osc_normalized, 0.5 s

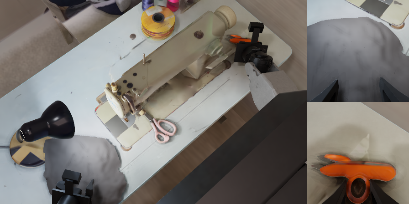R 409 -568 17, 53 -52 -67, -71 -71 -1, 31. L 388 157 50, 45 -59 -67, -80 -61 0, 55. Camera 165 70 982, 28 -24 -93, -64 -77 0

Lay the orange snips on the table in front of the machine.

[-0.051, 0.038, 0.217, -0.004, 0.002, 0.003, 1.00, 0.000, 0.000, 0.000, 0.000, 0.000, 0.000, -0.24]
